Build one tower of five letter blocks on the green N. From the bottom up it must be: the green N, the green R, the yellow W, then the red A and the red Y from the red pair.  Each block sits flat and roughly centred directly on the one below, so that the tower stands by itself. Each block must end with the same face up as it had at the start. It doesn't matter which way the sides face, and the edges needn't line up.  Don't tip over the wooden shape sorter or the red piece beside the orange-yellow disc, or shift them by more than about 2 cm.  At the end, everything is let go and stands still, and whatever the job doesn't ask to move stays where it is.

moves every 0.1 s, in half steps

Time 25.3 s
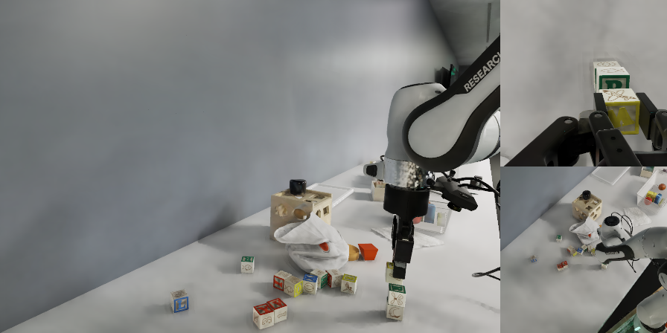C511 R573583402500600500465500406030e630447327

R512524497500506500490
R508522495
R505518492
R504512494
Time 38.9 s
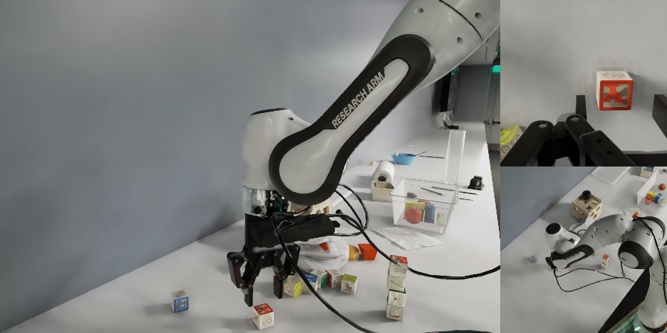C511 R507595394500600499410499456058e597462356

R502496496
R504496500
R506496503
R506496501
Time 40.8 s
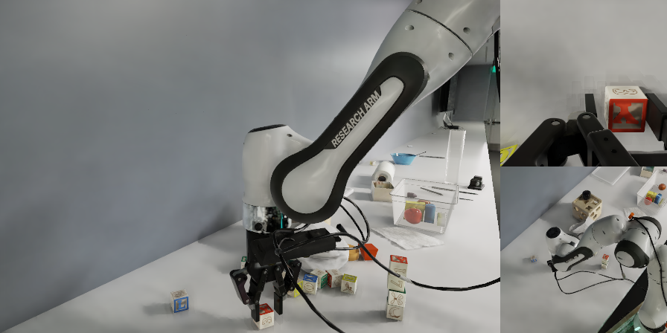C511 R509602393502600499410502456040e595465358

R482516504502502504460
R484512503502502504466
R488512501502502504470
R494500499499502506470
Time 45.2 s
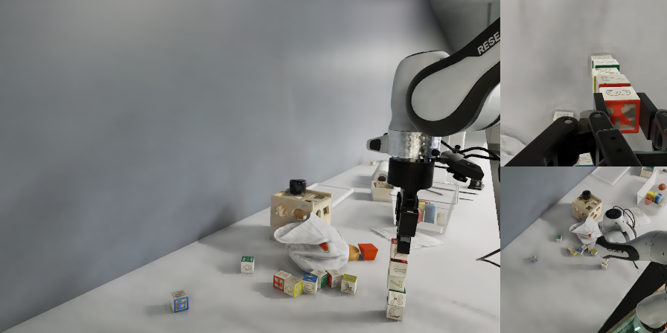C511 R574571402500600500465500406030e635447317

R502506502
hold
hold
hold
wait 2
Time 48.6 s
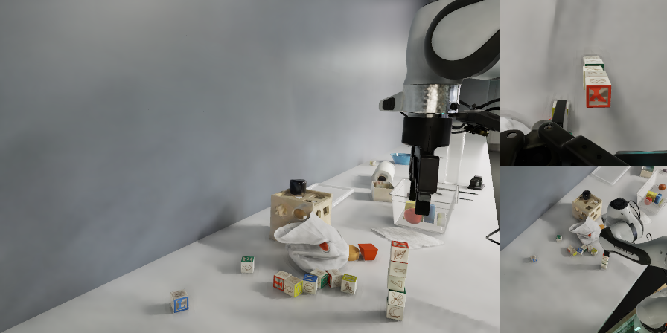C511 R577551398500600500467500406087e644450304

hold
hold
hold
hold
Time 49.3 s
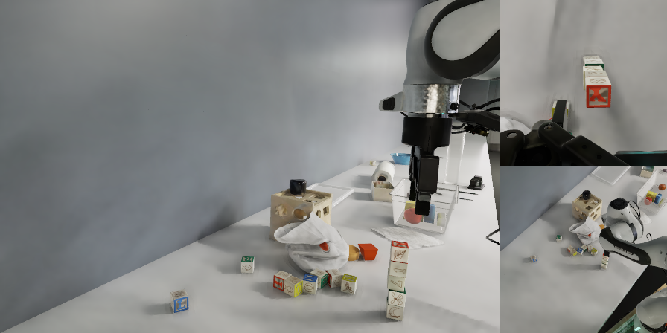C511 R577551398500600500467500406087e644450304

done
